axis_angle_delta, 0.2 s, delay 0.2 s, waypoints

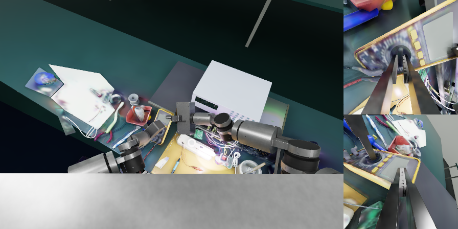R 458 17 133, 34 73 -59, 84 4 54, 0. L 408 71 82, 52 -29 -80, 46 -70 55, 8. Base. Camera 83 2 869, 47 0 -88, 0 -100 0

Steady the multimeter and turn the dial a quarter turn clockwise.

right position: 0.0 -0.1 0.0; rotation: 0.92 0.11 -0.37 0.4
left position: 0.0 0.0 0.0; rotation: -0.21 -0.20 -0.96 0.2; gripper: 0.7
base: 0.0 0.0 0.0
